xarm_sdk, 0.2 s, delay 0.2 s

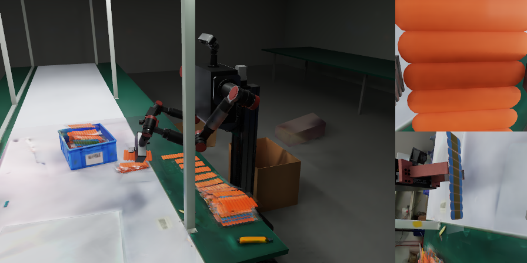R 441 -133 211, 55 77 -33, 7 -44 -90, 70. L 526 55 148, 6 -74 -68, -17 -67 72, 63. Base. Head 0 48. Camera 850 1810 925, -34 -88 -34, -93 36 0
right.set_servo_cartesian([441.0, -132.7, 211.4, -110.1, -17.2, -29.4])
right.set_gripper_position(850)
left.set_servo_cartesian([526.2, 55.0, 148.0, 133.2, -9.7, -4.2])
left.set_gripper_position(770)
base.move(0.0, 0.0, 0.0)
head.move(0.0, 47.9)

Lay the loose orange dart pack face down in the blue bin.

right.set_servo_cartesian([461.9, -66.2, 222.1, -98.0, -6.7, -28.3])
left.set_servo_cartesian([535.4, 58.1, 185.0, 112.4, -7.0, 7.4])
left.set_gripper_position(275)
head.move(0.0, 47.8)
